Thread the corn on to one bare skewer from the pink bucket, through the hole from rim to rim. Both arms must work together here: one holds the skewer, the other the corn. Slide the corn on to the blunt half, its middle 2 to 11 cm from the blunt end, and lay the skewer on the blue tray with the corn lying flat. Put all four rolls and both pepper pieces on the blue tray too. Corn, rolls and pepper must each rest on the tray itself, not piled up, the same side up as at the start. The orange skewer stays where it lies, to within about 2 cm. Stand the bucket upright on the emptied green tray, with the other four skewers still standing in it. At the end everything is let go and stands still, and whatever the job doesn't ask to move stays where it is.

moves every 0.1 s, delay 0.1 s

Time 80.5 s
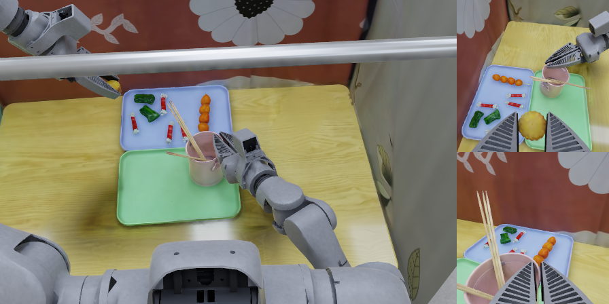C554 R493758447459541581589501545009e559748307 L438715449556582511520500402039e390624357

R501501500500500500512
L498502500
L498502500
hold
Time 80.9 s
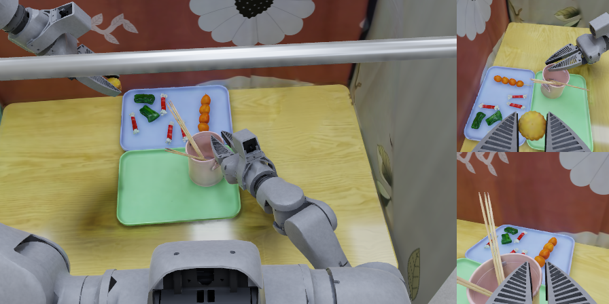C554 R493758447458541581589501545021e559748306 L438715450556582511520500402039e390624357

hold
hold
hold
hold
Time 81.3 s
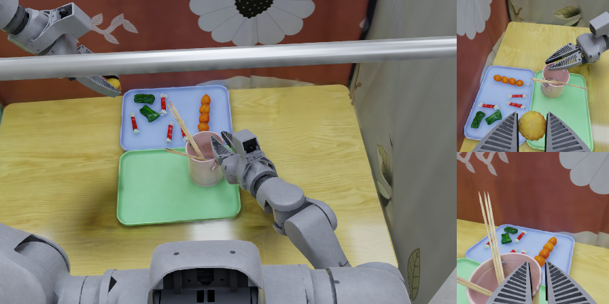C554 R493759447459541581589501545021e559748307 L438715450556582511520500402039e390624357

hold
R500493500
R500487500
R493475501502498499500
R486467501503497498500
R475472501506496497490
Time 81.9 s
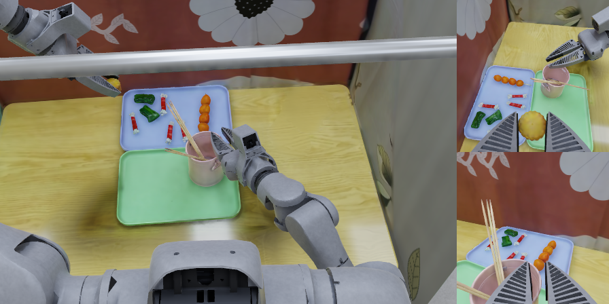C554 R491752447458541581588498547021e558748310 L438715450556582511520500402039e390624357

R466479501508495496490
R469485503508495496500
R484489504505497498500
R488491503504498498500
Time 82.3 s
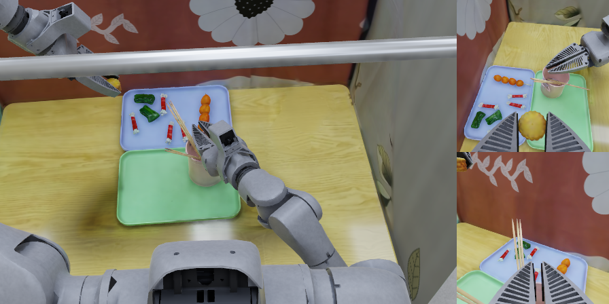C554 R480746446455537581585490552010e558748315 L438715450556582511520500402039e390624357

R483491502505497497500
R483490502505497497500
R488491503504498498500
R490493502503498499500
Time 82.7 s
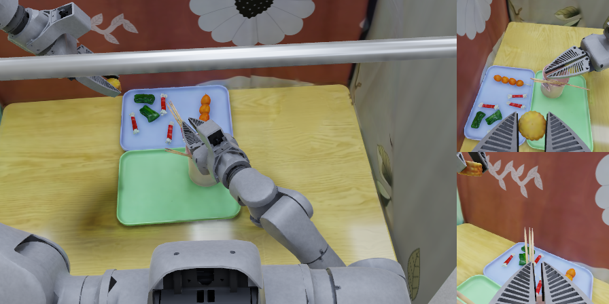C554 R474744447453534581583484554010e558747318 L438715450556582511520500402039e390624357

R492494501502499499500
R493495501502499499500
R493495501502499499500e503499507
R493496501502499499500
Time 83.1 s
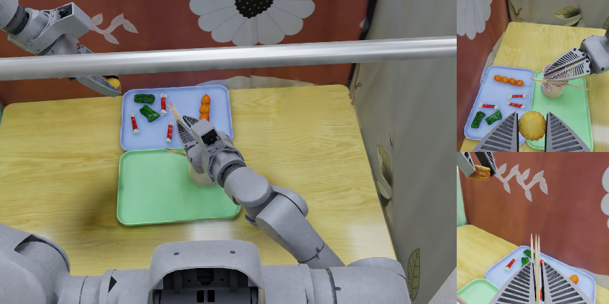C554 R471743447452533582582482555010e559747320 L438715450556582511520500402039e390624357

R493495501502498499500
R493495501
R494496500
R496498500
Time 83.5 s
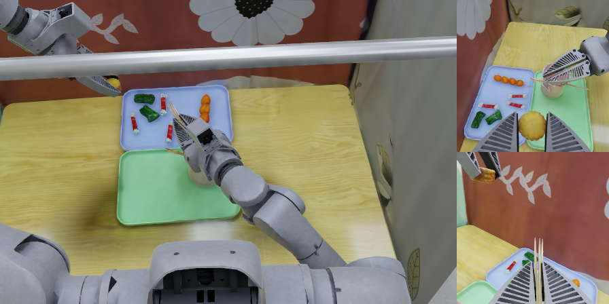C554 R469742447451532581580480556010e559747322 L438715450556582511520500402039e390624357

R499499500
R499498500
R499498500
R499498500
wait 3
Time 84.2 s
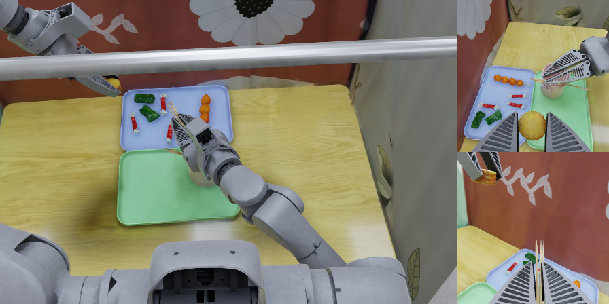C554 R469742447451532581580480556010e558747323 L438715450556582511520500402039e390624357

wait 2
R497496502501500499500
R494492504
R491487507502500499500
R490485509
R491486510502501499500
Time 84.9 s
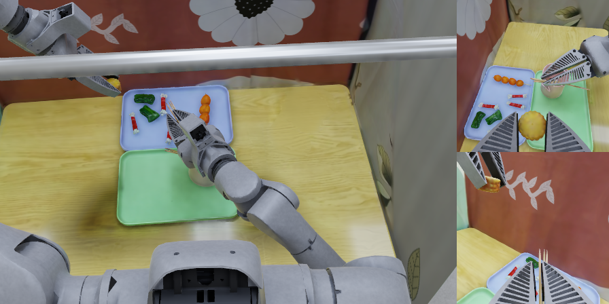C554 R465738449451531582580478556010e556747326 L438715450556582511520500402039e390624357

R491488510
R494495509
R497499508
R497501507
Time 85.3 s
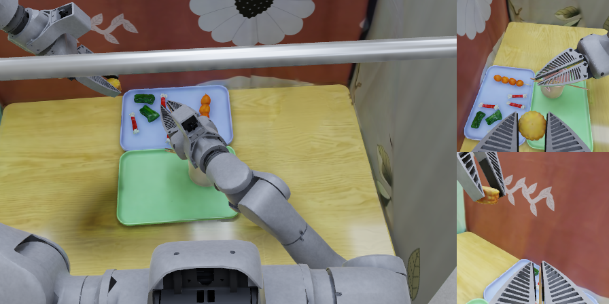C554 R463736452452531582580477555010e552746330 L438715450556582511520500402039e390624357

R496500507
R498500504
hold
R498500498
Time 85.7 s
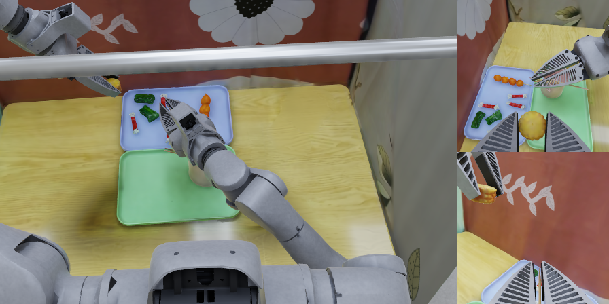C554 R462736454452531582580477555010e552746331 L438715450556582511520500402039e390624357

R497501496
R499504495e507501496
R501506495e509501495
R502507495
